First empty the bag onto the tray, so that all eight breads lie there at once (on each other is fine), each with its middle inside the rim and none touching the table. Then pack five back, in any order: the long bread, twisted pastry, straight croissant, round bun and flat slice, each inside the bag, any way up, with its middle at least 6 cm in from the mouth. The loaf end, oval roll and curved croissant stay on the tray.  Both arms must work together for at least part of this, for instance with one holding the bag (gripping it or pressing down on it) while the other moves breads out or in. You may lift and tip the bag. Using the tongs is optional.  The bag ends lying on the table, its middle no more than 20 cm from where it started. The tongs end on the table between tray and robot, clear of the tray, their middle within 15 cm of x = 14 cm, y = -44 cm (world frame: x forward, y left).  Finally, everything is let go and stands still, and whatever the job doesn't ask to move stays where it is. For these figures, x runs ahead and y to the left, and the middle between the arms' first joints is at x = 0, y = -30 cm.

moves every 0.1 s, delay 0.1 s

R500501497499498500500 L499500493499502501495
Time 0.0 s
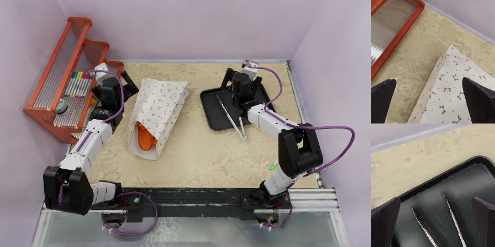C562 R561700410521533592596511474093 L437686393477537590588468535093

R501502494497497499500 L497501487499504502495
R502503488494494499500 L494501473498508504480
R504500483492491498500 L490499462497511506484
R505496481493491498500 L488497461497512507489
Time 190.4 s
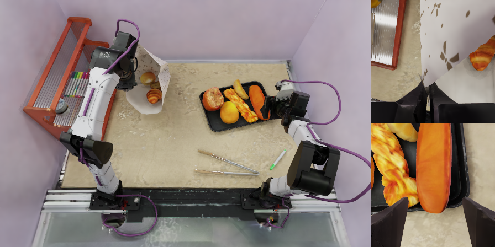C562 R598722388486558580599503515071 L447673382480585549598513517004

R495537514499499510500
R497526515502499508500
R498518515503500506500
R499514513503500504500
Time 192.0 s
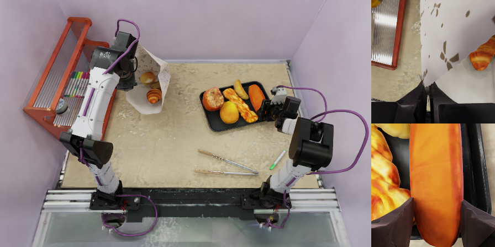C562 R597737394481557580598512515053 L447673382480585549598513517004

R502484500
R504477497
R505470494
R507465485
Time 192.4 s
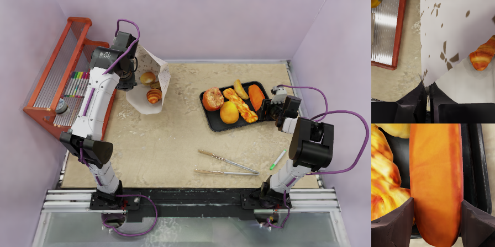C562 R597736392480559578598514514053 L447673382480585549598513517004

R509461479
R508451483503499498490
R505447486503498498490
R501444491501497498490
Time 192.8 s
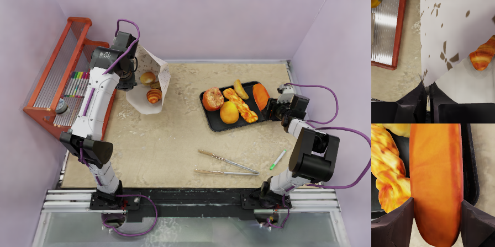C562 R599726387481558579598515512053 L447673382480585549598513517004

R501439497501497498490
R502450500501497498490
R501467497501498498490
R501484494
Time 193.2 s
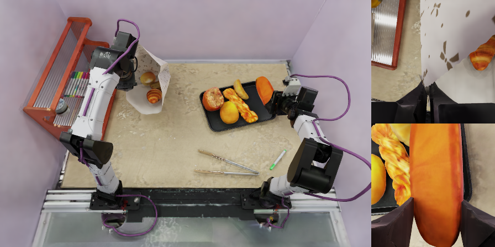C562 R599712388480557580598514514053 L447673382480585549598513517004

R501491494
R502488497502498498490
R503486499503498497490
R503485500504499497490
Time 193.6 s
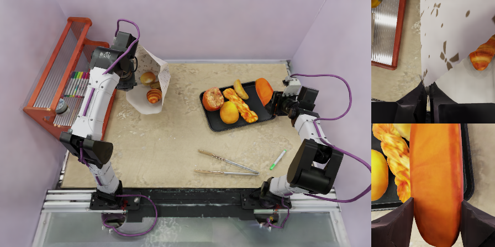C562 R599714386479560577598516514053 L447673382480585549598513517004

R502486502504499497490
R501489503503499498490
R501494503
hold
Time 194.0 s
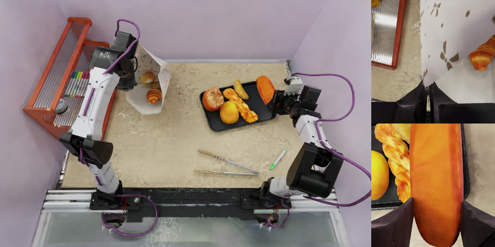C562 R599710387480557579598512516053 L447673382480585549598513517004

R500503500
R500503500
R500503500
R500503500
R500503500
R500503500
R500503500
R500503500
R500503500
R491498494498500502490
R481493488497499503490
R470487481495498504490
